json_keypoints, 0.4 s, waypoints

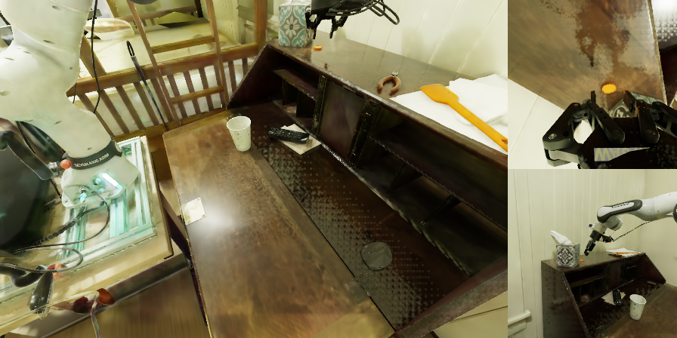R 823 28 309, 26 37 -89, -82 58 0, 53. Camera 238 -633 526, 25 65 -72, 89 -45 -8
{"arm": {"points": [791.9, -17.2, 415.5, 852.8, 6.7, 308.6, 793.4, 48.7, 308.9]}}

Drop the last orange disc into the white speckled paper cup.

{"arm": {"points": [804.4, 15.9, 370.2, 864.4, 43.8, 263.7, 803.2, 82.7, 264.1]}}
